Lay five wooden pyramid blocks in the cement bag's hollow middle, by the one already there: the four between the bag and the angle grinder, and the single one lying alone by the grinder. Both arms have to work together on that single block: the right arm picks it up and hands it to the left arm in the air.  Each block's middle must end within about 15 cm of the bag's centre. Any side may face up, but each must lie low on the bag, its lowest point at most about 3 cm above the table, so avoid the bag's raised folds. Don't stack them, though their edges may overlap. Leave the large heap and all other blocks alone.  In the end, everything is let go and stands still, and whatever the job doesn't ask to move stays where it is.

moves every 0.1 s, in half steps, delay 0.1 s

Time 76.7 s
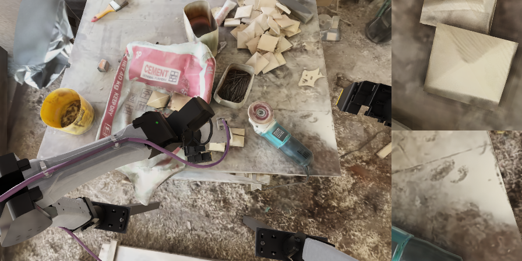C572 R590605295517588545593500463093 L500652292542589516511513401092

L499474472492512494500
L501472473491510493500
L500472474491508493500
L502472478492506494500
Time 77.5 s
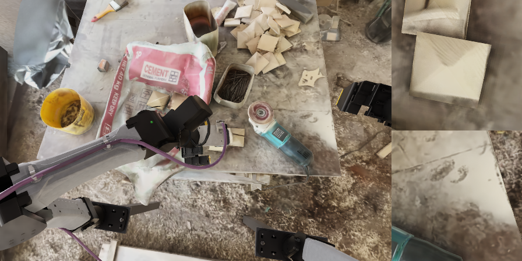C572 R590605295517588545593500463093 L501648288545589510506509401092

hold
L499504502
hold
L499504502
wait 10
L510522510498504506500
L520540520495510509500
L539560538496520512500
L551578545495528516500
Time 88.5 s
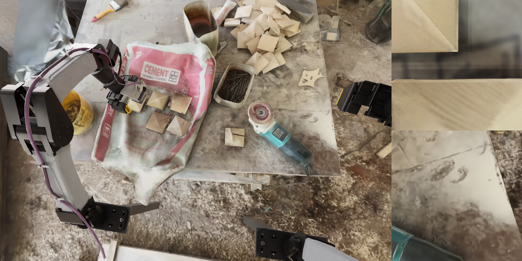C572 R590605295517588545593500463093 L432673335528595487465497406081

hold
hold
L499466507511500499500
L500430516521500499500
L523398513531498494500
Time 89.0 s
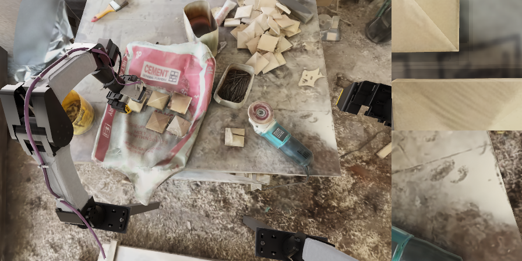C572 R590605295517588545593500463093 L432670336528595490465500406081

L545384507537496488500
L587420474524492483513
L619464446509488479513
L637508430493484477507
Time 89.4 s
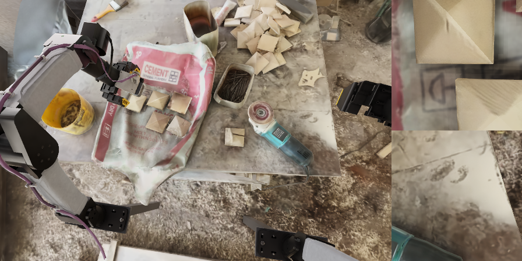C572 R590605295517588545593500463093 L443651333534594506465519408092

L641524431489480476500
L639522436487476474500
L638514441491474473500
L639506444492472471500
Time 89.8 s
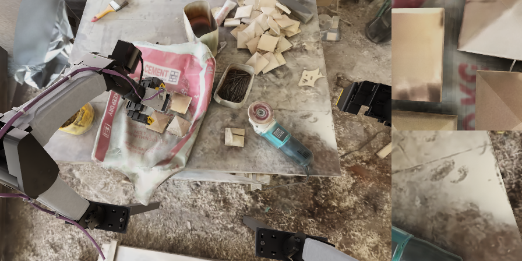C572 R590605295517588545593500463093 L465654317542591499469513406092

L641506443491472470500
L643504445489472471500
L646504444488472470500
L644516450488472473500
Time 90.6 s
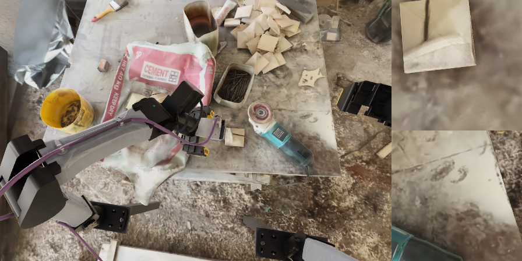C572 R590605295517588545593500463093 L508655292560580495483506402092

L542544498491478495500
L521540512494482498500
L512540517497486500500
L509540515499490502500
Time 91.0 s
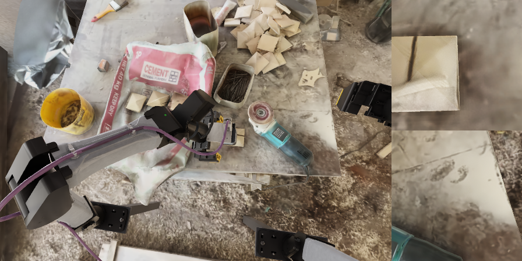C572 R590605295517588545593500463093 L512655290562578495489503401092

L507542513500492503500
L506540515502492501500
L509538515502492501500
L506534512502494501500
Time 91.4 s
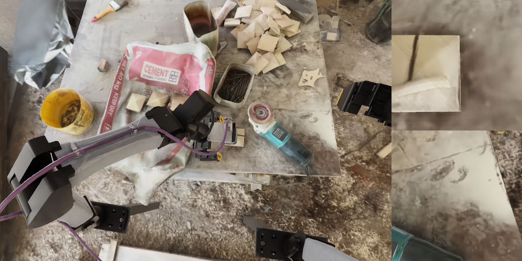C572 R590605295517588545593500463093 L512658291561579496491501400092

L507518511
L507502508
L505494507
L503496502
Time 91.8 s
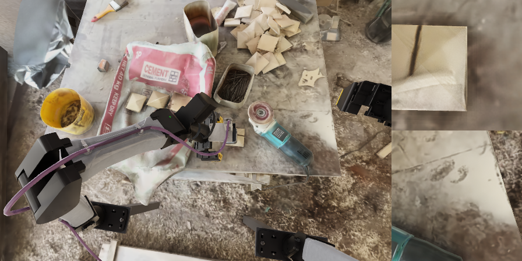C572 R590605295517588545593500463093 L513660292561579498493503400092

hold
hold
hold
L515514510
L531528519499504502500
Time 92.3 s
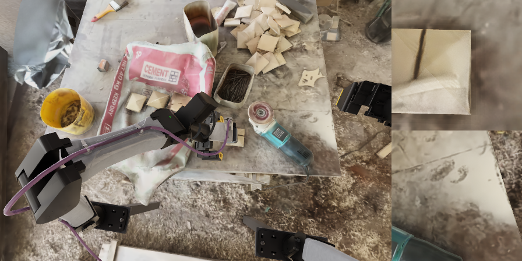C572 R590605295517588545593500463093 L513660292561579498493503400092

L546546532498506503500
L555550540499506502500
L547540534500506500500
L537534527500506500500
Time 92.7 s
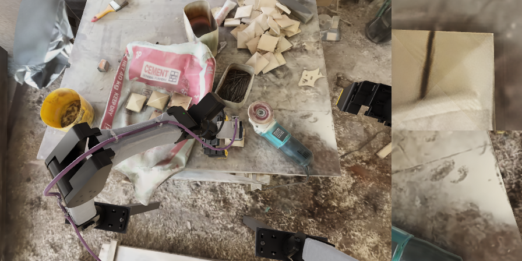C572 R590605295517588545593500463093 L519672297558581495493499400092

L530524521
L528516519501506498500
L519518512500506500500
L514520508499506502500
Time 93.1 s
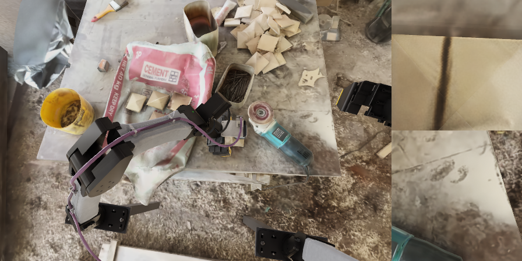C572 R590605295517588545593500463093 L523677299557582494492498400092

L506516502
L501514498
L497516498
L497514498
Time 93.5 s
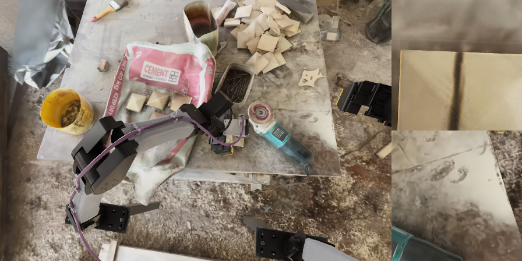C572 R590605295517588545593500463093 L524677300558581494492499400092

L497516498
L497516498
L497514498
L492514497
L490516497
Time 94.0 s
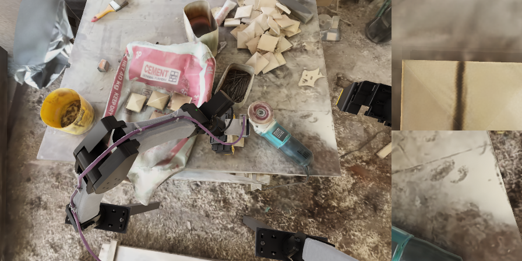C572 R590605295517588545593500463093 L525677300559581493490499400092

L488516496498500506500
L488516496498500506500
L488514496498500506500
L488514496498500506500
L488514496498500506460
L488514496498500506460
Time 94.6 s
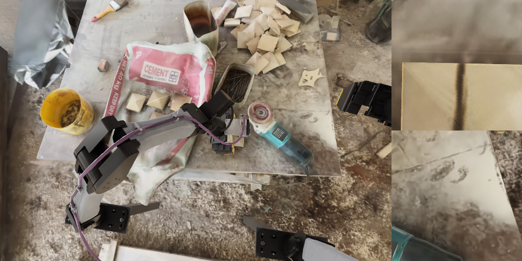C572 R590605295517588545593500463093 L525677300559580492489499401073

L488512499499498504460
L490512500499498504460
L489512501499498504460
L489512501499496504460
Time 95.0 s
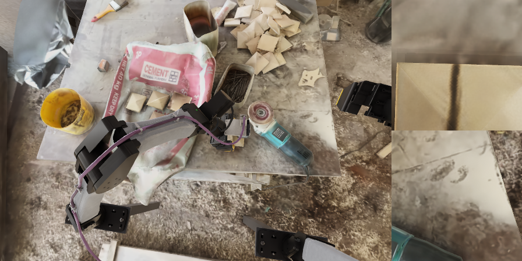C572 R590605295517588545593500463093 L525677300559580492489499401065

L493466505504496498490
L499420507508498493490
L481384524517486485490
L465346541526472477490
L421340545527454473490
L396340561526440467490
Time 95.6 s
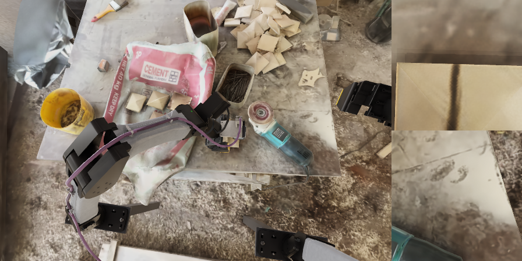C572 R590605295517588545593500463093 L516672299556583499495502400065

L377364566524428466490
L372386569523424467490
L371400564523424467490
L369400563524424466490
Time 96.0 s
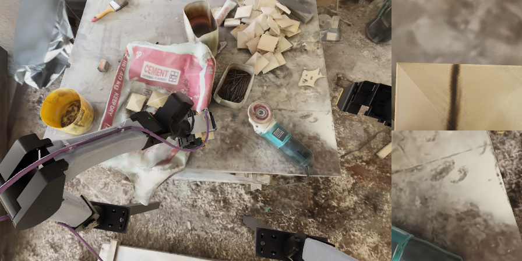C572 R590605295517588545593500463093 L490665303554582521529506404065

L368398564527422463490
L365398564528422464490
L364402563530424465490
L361406561532424466490
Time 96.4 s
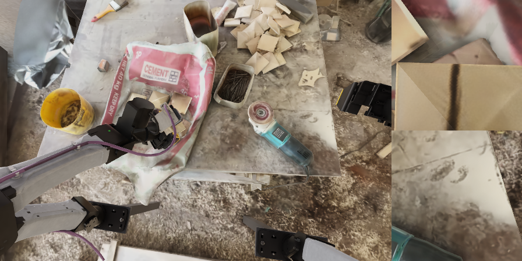C572 R590605295517588545593500463093 L463661308545578543562508422065

L356414557530424468490
L353418555532426469490
L373454545519436476490
L394490534506448482490
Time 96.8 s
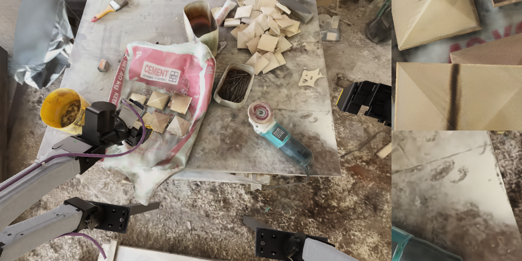C572 R590605295517588545593500463093 L437659313528575560587507451065

L437510525498466486490
L466524517496478489490
L491520511497488490490
L499512512500492490490
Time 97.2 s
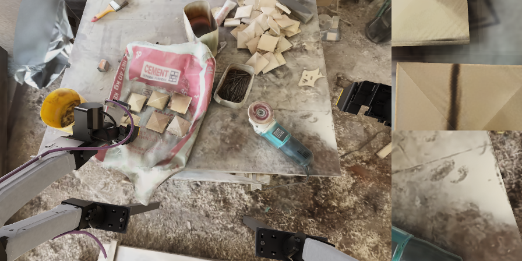C572 R590605295517588545593500463093 L428669312520582553592502462065

L502498517506492489490
L504492521507492491490
L505486519510494490490
L505490517507494491490
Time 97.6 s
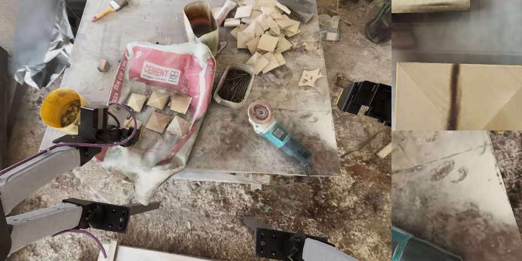C572 R590605295517588545593500463093 L427673311519584550593502462065

L504488514507494491490
L504486511507494491490
L503486510505494491490
L502486507505494491490
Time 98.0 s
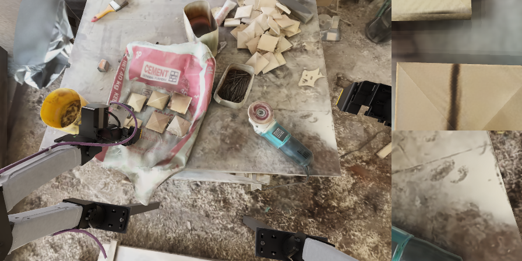C572 R590605295517588545593500463093 L427673312519584551592502462065

L502486507505494491490
L502486507505494491490
L502486507505494491490
L502486507505494491490
L502486507505494491514
L502486507505494491511
L502486507505494491509
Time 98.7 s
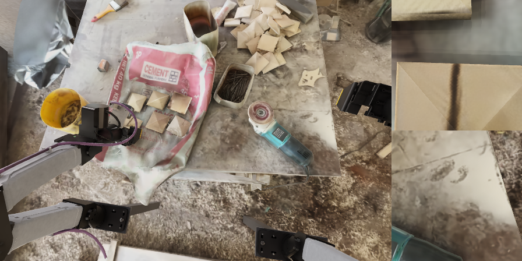C572 R590605295517588545593500463093 L427674312519585549592501462076

L503476512510494490500
L504476511509494492500
L504476511509496492500
L507442521522498492500
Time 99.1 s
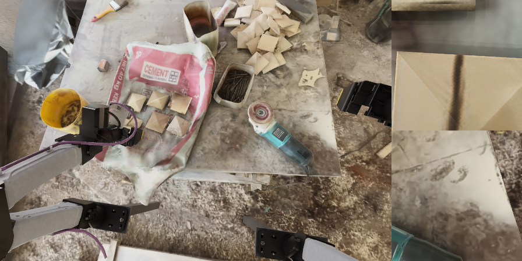C572 R590605295517588545593500463093 L427673312520584550593499464076

L506412528533500490500
L512376527539500493500
L515358520536500493500
L523344510520500498517
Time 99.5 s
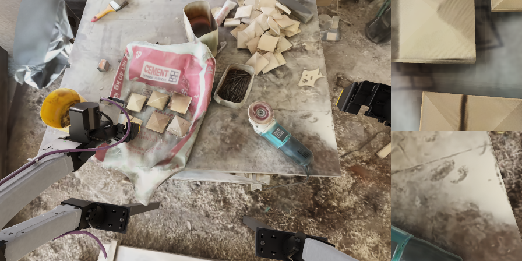C572 R590605295517588545593500463093 L428657315523573565594501465076

L531330509506500502517
L539340505481500511510
L538368494461498517500
L534386483446496524500
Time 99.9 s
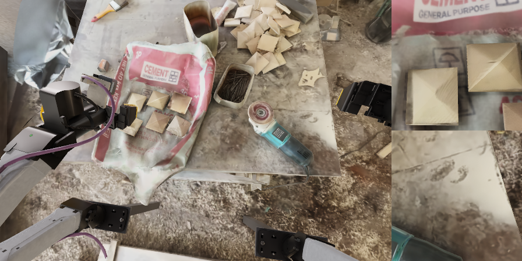C572 R590605295517588545593500463093 L436625320527569567593500463092

L529400472439494526500
L521410460442494525500
L515418456446496524500
L501452463455496521500
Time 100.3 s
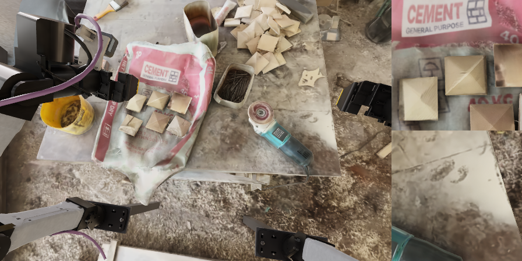C572 R590605295517588545593500463093 L445602322524582552593496463092

L495478473464496520500
L488510473472496519500
L490516477480498515500
L492518481487500513500
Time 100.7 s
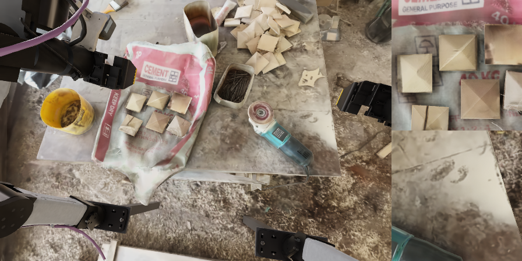C572 R590605295517588545593500463093 L444599320520589542594495465092

L496510492493500512500
L498506499497502510500
L500504503498502509500
L500506503499502507500
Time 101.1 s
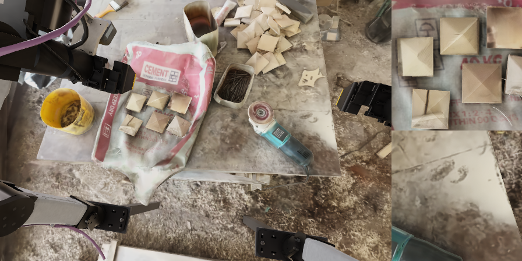C572 R590605295517588545593500463093 L444599318518590539594497466092

L499504502501502506500
hold
hold
hold
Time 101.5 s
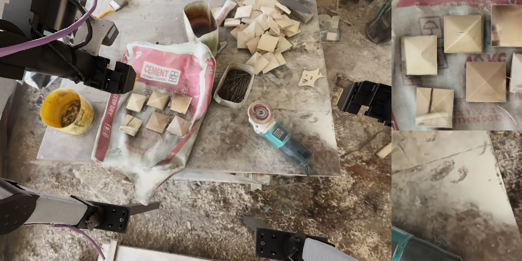C572 R590605295517588545593500463093 L444600318516591539594499466092

hold
hold
hold
hold
hold
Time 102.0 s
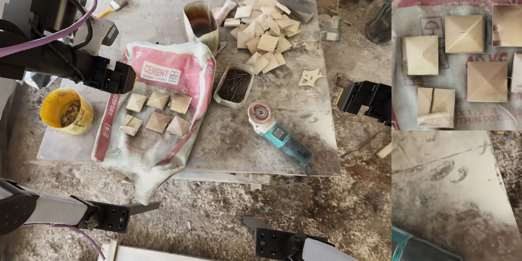C572 R590605295517588545593500463093 L444600318515591539594499465092

hold
hold
hold
hold
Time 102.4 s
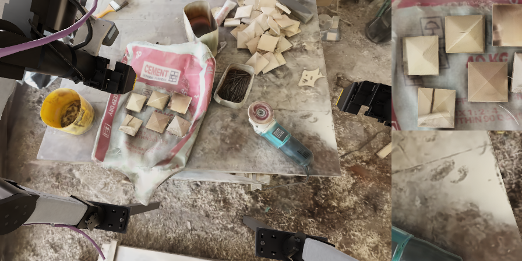C572 R590605295517588545593500463093 L444600318515591539594499465092

hold
hold
hold
hold
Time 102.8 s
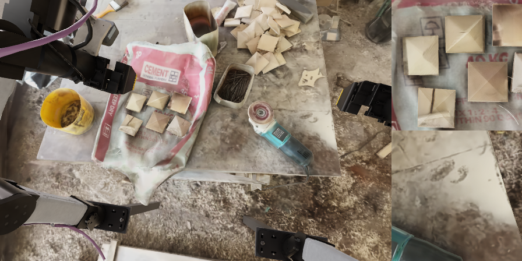C572 R590605295517588545593500463093 L444600318515591539594499465092

done
